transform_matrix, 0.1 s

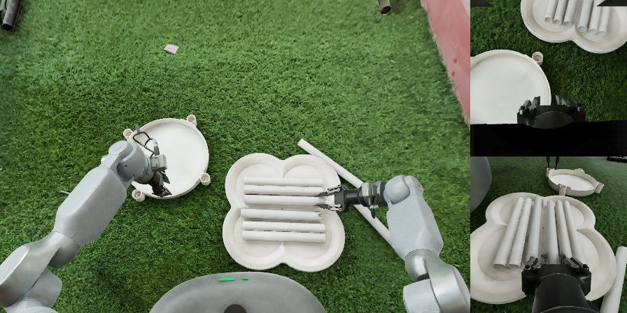R 454 -277 51, 10 68 -73, 99 -5 10, 28. L 491 231 91, 4 -19 -98, -98 -22 0, 40. Camera 147 -1 1211, 38 0 -92, 0 -100 -1
right matrix: -0.035 0.994 0.105 0.454 0.733 -0.046 0.679 -0.277 0.679 0.101 -0.727 0.051; gripper: 0.028
left matrix: 0.215 -0.976 0.042 0.491 -0.956 -0.219 -0.194 0.231 0.199 0.002 -0.980 0.091; gripper: 0.040

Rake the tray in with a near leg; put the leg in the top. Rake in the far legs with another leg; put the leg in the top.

right matrix: -0.029 0.995 0.097 0.453 0.733 -0.044 0.678 -0.278 0.679 0.091 -0.728 0.050; gripper: 0.041
left matrix: 0.214 -0.976 0.042 0.491 -0.956 -0.218 -0.196 0.231 0.200 0.002 -0.980 0.091; gripper: 0.041
